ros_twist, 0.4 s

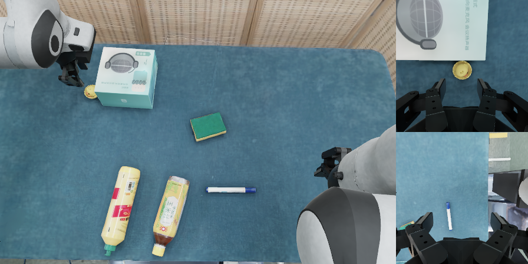R 329 -248 311, -3 -1 -100, -100 -1 3, 85. L 648 341 120, 0 0 -100, -100 -3 0, 48. Camera 238 -17 853, 34 1 -94, 9 -100 2

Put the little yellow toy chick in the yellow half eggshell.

finished: true
